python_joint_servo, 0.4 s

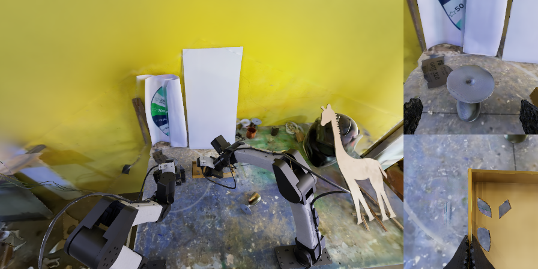R joints 33 123 90 -36 -31 -50, 355 25 63, -3 59 -81, 100 -1 -4, 3. L joints -27 92 26 44 -27 -10, 381 194 111, 94 0 -34, 1 -100 1, 93. Camera -59 71 810, 68 -5 -73, -9 -100 -2
right.servo_j([0.580, 2.152, 1.574, -0.634, -0.535, -0.880])
right.gripper.move(0.003)
left.servo_j([-0.475, 1.605, 0.448, 0.774, -0.463, -0.178])
left.gripper.move(0.093)

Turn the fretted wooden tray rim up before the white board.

right.servo_j([0.579, 2.217, 1.552, -0.519, -0.517, -0.884])
right.gripper.move(0.000)
left.servo_j([-0.474, 1.611, 0.451, 0.770, -0.463, -0.173])
left.gripper.move(0.094)
